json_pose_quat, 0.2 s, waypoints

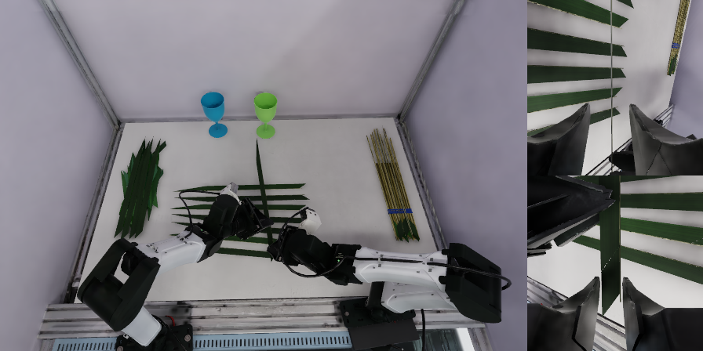R 188 -49 101, 69 43 -59, -3 -79 -61, 21. L 270 -26 96, 46 -68 -57, 0 -64 77, 37. Camera -132 26 985, 54 -7 -84, -14 -99 -1
{"right": {"position": [0.188, -0.049, 0.101], "rotation": [0.293, -0.882, 0.133, -0.344], "gripper": 0.021}, "left": {"position": [0.270, -0.026, 0.096], "rotation": [0.413, 0.879, 0.102, 0.214], "gripper": 0.037}}

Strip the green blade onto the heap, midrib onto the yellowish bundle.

{"right": {"position": [0.187, -0.050, 0.100], "rotation": [0.290, -0.882, 0.133, -0.347], "gripper": 0.017}, "left": {"position": [0.273, -0.028, 0.101], "rotation": [0.420, 0.874, 0.102, 0.221], "gripper": 0.036}}
